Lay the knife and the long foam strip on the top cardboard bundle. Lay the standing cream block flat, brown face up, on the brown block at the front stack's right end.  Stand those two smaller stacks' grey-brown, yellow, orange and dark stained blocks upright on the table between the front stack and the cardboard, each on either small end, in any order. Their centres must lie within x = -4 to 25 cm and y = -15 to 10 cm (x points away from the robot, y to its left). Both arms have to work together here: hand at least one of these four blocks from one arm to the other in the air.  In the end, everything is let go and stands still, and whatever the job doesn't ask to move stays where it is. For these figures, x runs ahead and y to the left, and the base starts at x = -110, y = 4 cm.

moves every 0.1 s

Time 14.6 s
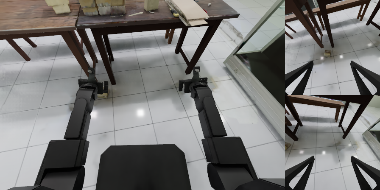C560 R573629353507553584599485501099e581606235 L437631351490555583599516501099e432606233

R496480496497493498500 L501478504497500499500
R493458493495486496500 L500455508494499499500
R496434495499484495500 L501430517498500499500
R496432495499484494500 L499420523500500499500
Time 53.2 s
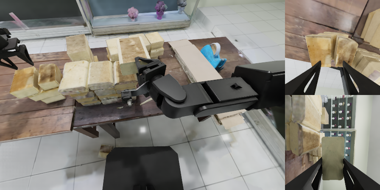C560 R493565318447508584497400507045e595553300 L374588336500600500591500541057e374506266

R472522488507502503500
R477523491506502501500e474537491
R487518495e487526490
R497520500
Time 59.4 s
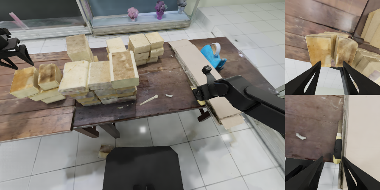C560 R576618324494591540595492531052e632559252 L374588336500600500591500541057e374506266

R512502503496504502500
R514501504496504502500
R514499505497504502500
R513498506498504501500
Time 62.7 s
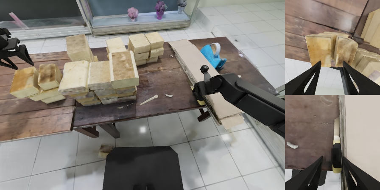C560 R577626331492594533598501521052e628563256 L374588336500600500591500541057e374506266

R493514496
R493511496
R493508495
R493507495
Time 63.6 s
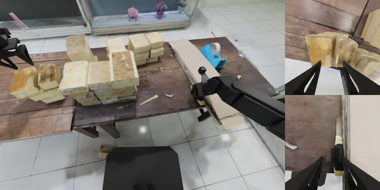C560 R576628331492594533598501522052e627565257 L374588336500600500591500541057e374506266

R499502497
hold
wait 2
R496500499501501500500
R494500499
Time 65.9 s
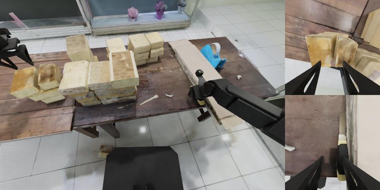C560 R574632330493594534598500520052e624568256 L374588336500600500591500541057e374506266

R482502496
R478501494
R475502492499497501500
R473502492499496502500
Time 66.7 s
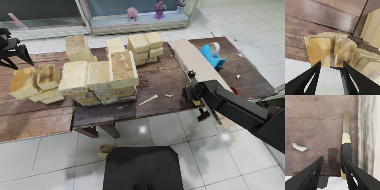C560 R564632327494594533598499521056e620572259 L374588336500600500591500541057e374506266

R499479499500498501510
R511473505502499501507
R516476508
R517479511503501500500
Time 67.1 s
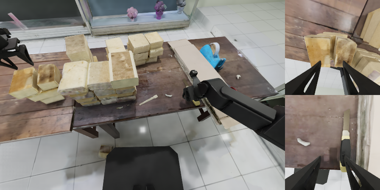C560 R565629326493595531597500522063e622570258 L374588336500600500591500541057e374506266

R510484509
R511486508
R513486509
R512486509
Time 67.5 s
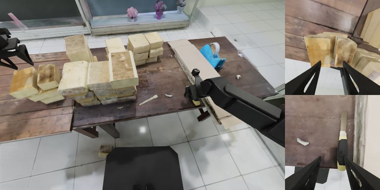C560 R567627326492595531597501523063e624568258 L374588336500600500591500541057e374506266

R509488508
R507489507
R507489507
R507489507
R507489507
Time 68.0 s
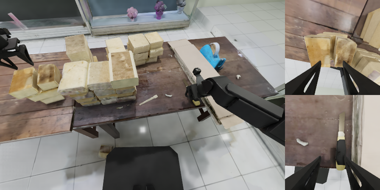C560 R568626327492595532597501522063e624568258 L374588336500600500591500541057e374506266

R505491506
R500495502
R498497500
R499498501
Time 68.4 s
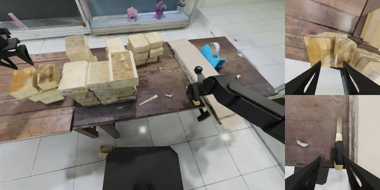C560 R569625328492594533597501522063e625567258 L374588336500600500591500541057e374506266

hold
hold
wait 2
R507504505500499499496
R514509510
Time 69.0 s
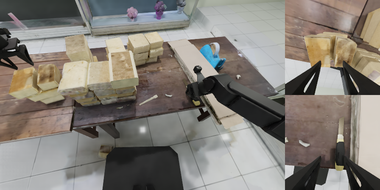C560 R568625329490594533597501525061e625566258 L374588336500600500591500541057e374506266

R517509509
R517513505499502498500
R510514504
R508513502
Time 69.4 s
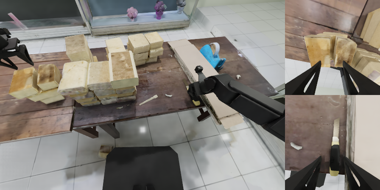C560 R572628332491594534597500525059e625566258 L374588336500600500591500541057e374506266

R505514499498502499500
R501515498
R501516497
R499513497
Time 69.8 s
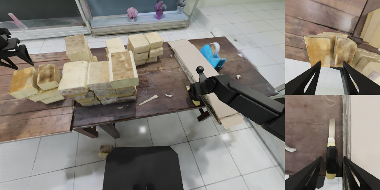C560 R575630333493594535597499524059e625566258 L374588336500600500591500541057e374506266

R496513497
R496514496
R497517495
R497518494
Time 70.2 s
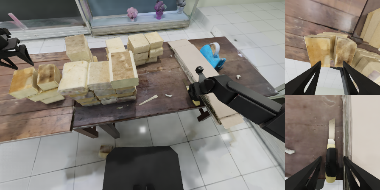C560 R574631334492593536597499523059e624567259 L374588336500600500591500541057e374506266

R497517492497500500500
R496515491497500500495
R497513492497500499495
R496512492497499500495
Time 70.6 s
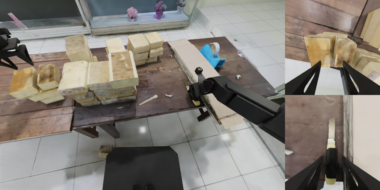C560 R574632334492593535597499523054e624567259 L374588336500600500591500541057e374506266

R496511493498499500495
R498510493498500500495
R497509494498500500495
R498505496499500500495
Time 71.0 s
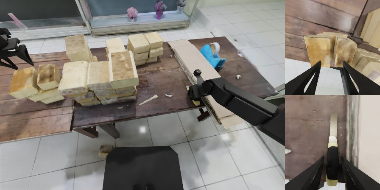C560 R573635332492594533597500524046e623568258 L374588336500600500591500541057e374506266

R499502499500500500495
R500500500500500500495
R500500500500500500495
R500500500500500500495
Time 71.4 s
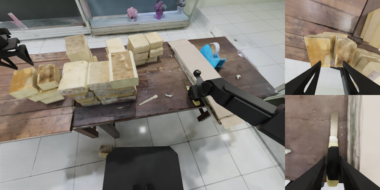C560 R573635332492594533597500524038e623568258 L374588336500600500591500541057e374506266

R500500500500500500495
R500500500500500500495
R500499500500500500495
R500499500500500500495
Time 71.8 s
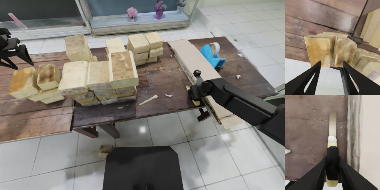C560 R573635332492594533597500524033e623568258 L374588336500600500591500541057e374506266

R500499500500500500495
R500499500500500500495
R500499500500500500508
hold
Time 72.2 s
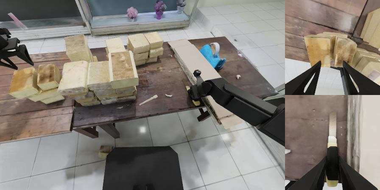C560 R573635332492594533597500524032e623568258 L374588336500600500591500541057e374506266

hold
hold
R502484492
R504469483
R512458495
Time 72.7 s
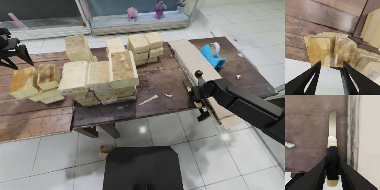C560 R574631328492595531597500524033e625566257 L374588336500600500591500541057e374506266

R523453515503499500500
R527463530503500500500
R528471538504501500500
R532481537502503499500
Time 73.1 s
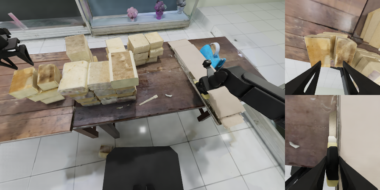C560 R581621336490594532596501527033e629560258 L374588336500600500591500541057e374506266

R525487525501503499500
R525487526502503499500
R526488528
R533487535501503500500
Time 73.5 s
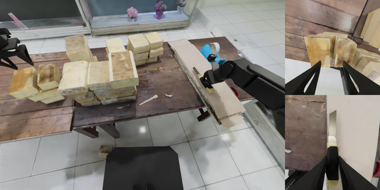C560 R589619344491595531596500527033e629557261 L374588336500600500591500541057e374506266

R525488526501504500500
R523492526501504500500e495499510
R519495526
R523493531502503501500
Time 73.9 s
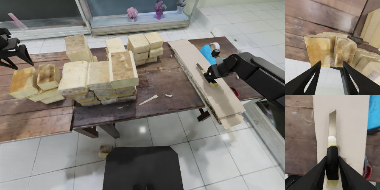C560 R596619352491595530597501526033e627557265 L374588336500600500591500541057e374506266

R523491524502503500500
R516499516502503500500
R506506510
R501507507
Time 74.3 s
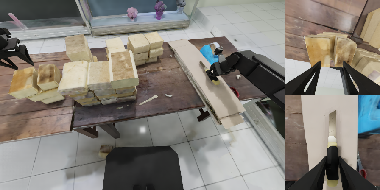C560 R601621357492594532597500524033e626557268 L374588336500600500591500541057e374506266

R502505506
R503503504
R503503504
R500503504
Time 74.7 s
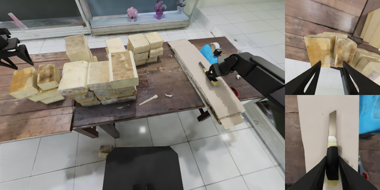C560 R602623358492594532597500523033e625558269 L374588336500600500591500541057e374506266

R500505503
R500505502
R501502502
R501498502
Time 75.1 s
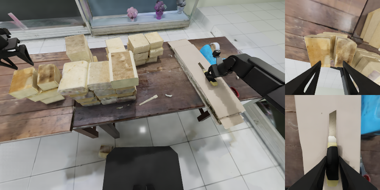C560 R602625358492594533597500523033e624558269 L374588336500600500591500541057e374506266

R501497502
R500497503
R500497503
R500497503
R500498501
hold
R500499501500500500518
R500499501500500500518
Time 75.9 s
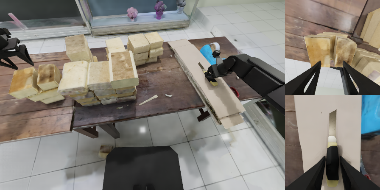C560 R602625358492594532597500523043e624558270 L374588336500600500591500541057e374506266

R500499501500500500512
R500498502
R500498502
R500498501
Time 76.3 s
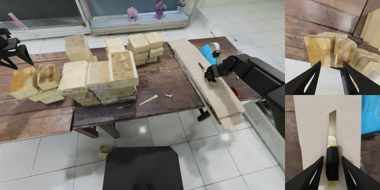C560 R602625358492594532597500523050e624558270 L374588336500600500591500541057e374506266

R500498501
R494485499
R489471499500499500500
R482460501503496501500
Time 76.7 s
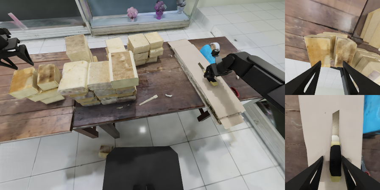C560 R598622357492595530597500524050e624558270 L374588336500600500591500541057e374506266

R479468498504489502500
R477481493503483502500
R474494488502482502500
R470499487501481502500
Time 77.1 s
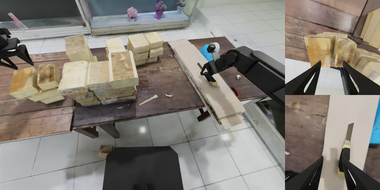C560 R588616355482594531589502546050e625556269 L374588336500600500591500541057e374506266

R469501484500481502495
R469502485501481502495
R467501486501481502495
R467501486501481502500
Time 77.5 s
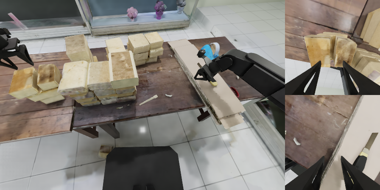C560 R576617349472593525574504568044e625556270 L374588336500600500591500541057e374506266

R465500488502480502500
R462500488502480502500e491508507
R462500488501480503500e489509508
R462501487501480504500
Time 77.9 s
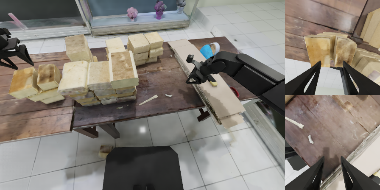C560 R562618344463591516550505586044e621558273 L374588336500600500591500541057e374506266

R467502489501482502495
R468501489501482502495
R466502489501481502500
R468504489501481502500
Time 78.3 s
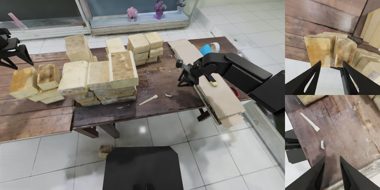C560 R550619339457590508527504596038e617560277 L374588336500600500591500541057e374506266

R469504490501482502500 L511499498507501503510
R469503490500482502500 L521499495514502505510
R468503489500482502495 L534499488515506504515
R468503490501482502495 L535499488515506505510
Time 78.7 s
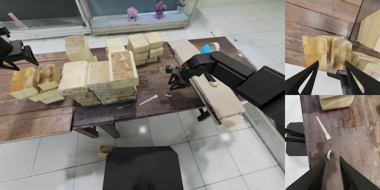C560 R536620333454588495496503600035e609562285 L380587336491598519591500541072e371507260

R468503489501482502500 L537501489514506505515
R468503490500482502500 L537503487513506504511
R470503491500483501500 L525507486506504502506
R475502493500487501500 L512506489
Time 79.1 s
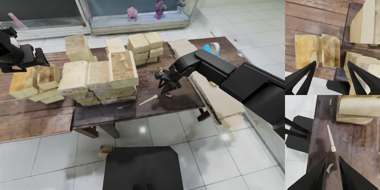C560 R523622328454587484470502595033e600563291 L390587334486592536594500535084e370508256

R481502494500489501500 L503504495
R491502497500494500500 L499504497
R491500498500496501495 L499504497
R492500497500495501495e495492508 L499504497
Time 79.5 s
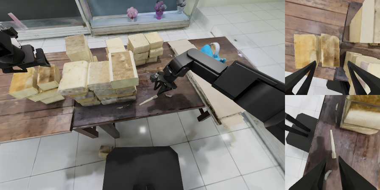C560 R518622326455587479460501592030e595564294 L391587333486593535594500535084e370508256

R490500498500495501500e494490510 L499503497
R493500499501495499500 L499502498
R493500498500496500500
R493502496500496500500
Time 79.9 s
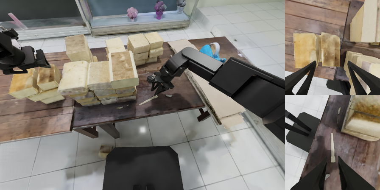C560 R515622325456587476454501589028e592562297 L390588333486593535593500536084e370508256

R493501497500496501500e496490508
R494500497500496501500e497487509
R500500500501497498500
hold
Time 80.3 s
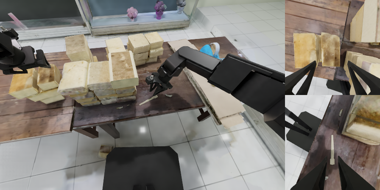C560 R513623325457587475450500587028e591559299 L390588333486593535593500536084e370508256

R499500498
hold
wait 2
R499511499
R499519499
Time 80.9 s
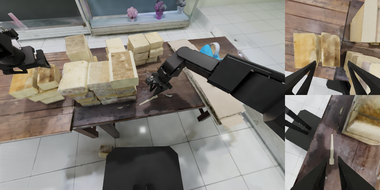C560 R513624325457587476449499586028e590559299 L390588333486593535593500536084e370508256

R498520497
R499520495
R500517497e498498502
R501514498e498494504
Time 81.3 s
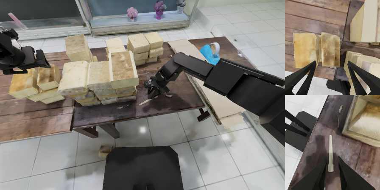C560 R511631324455586474450500587028e588561299 L390588333486593535593500536084e369508256

R506513497
R504507504
R502506504
R502508502
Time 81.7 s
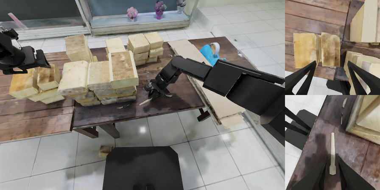C560 R512634324457586474449500586028e587561300 L390588333486593535593500536084e369508256

R501508501
R502506500e498496503
R502504499499501500495e499495503
R504503500499500499495
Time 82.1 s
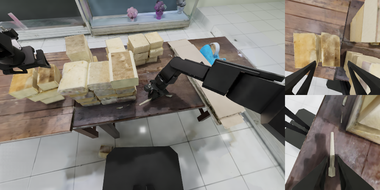C560 R512636324457586474449500586025e586560301 L390588333486593535593500536084e369508256

R504503500499501499495
R504503501500501499495
R503502500500501500495
R503502499499501500495
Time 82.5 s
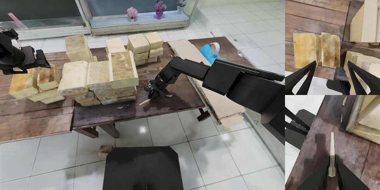C560 R512636324456586474449500586018e586560301 L390588333486593535593500536084e369508256

R503502500500501500495
R503502501500501499495
R502500500500501500495
R502500501
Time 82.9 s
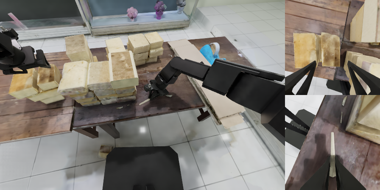C560 R512636324456586474449500586012e586560301 L390588333486593535593500536084e369508256

hold
hold
hold
hold
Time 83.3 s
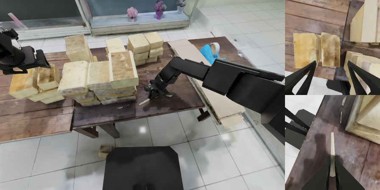C560 R512636324456586475450500586010e586559301 L390588333486593535593500536084e369508256

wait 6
R507500498
R513500496
R520500493
R522501492
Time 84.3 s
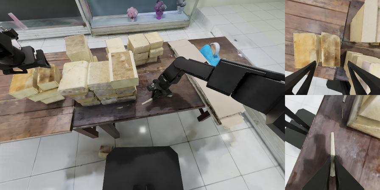C560 R517635324456586476451499587009e590559300 L390588333486593535593500536084e369508256

R520502490
R518502489
R511502490499498500516
R504502492499499500516
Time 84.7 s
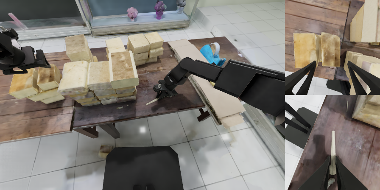C560 R523636324456587476451499587019e595558298 L390588333486593535593500536084e369508256

R499502493499499500509
R498501493
R497501493
R497501493
R494493494
R491485495
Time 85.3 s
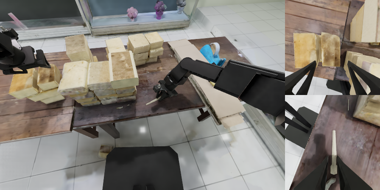C560 R523635323457587476452501588023e595557298 L390588333486593535593500536084e369508256

R487479496
R486474499e500488506
R484471497e500485508
R486470496502497499500
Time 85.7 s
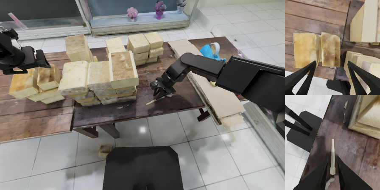C560 R518627321457586475452502588023e595555299 L390588333486593535593500536084e369508256

R491481494501497500500
R496492496501497501500
R500497499
R500497499
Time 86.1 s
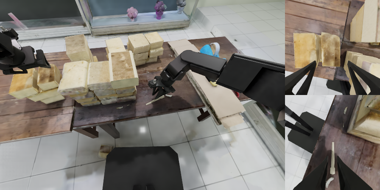C560 R516624321457586474451501587023e595553300 L390588333486593535593500536084e369508256

R500497499
R499497499
R499497499
R500497500
R500498500
